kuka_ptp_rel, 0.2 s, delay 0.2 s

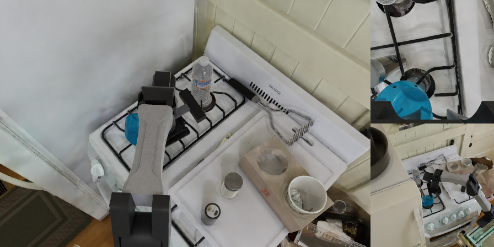R joints 32 128 120 -73 2 55, 363 264 89, 15 5 -99, -38 -92 -11, 45. Camera 148 9 815, 38 27 -88, 58 -82 1

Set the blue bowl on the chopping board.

PTP_REL {A1 0.13, A2 -0.09, A3 -1.40, A4 1.23, A5 0.12, A6 0.18}
GRIP(44.9)
